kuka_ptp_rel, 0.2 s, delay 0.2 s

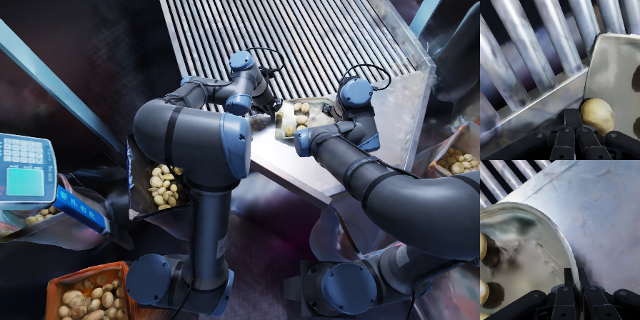R joints -76 -101 -123 -28 77 29, 563 -307 97, 33 -15 -93, -31 -95 4, 7. L joints -98 -127 -93 -48 65 -4, 618 -82 15, -4 -42 -91, -8 -90 42, 0. Camera -17 18 1014, 40 2 -92, 4 -100 0

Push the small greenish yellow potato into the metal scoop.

R: PTP_REL {A1 1.13, A2 -0.07, A3 0.28, A4 -0.39, A5 -0.46, A6 1.59}
R: GRIP(0.0)
L: PTP_REL {A1 -0.85, A2 0.08, A3 0.69, A4 -0.39, A5 0.03, A6 -0.94}
L: GRIP(0.2)
